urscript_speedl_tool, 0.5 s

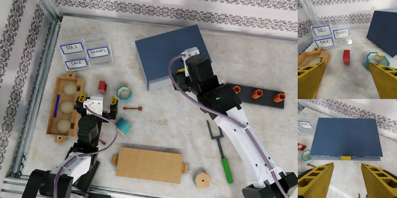R 125 756 280, -17 78 60, 96 -1 29, 59. L -188 868 222, 4 37 93, 99 7 -7, 93. Camera 946, 0 97 24, 100 0 0

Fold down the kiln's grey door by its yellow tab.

speedl(in_tool([0.001, -0.008, 0.028, -0.01, 0.03, 0.00]), a=5) # right
rq_move(125) # right
speedl(in_tool([0.000, 0.000, 0.000, 0.00, 0.00, 0.00]), a=5) # left
rq_move(0) # left
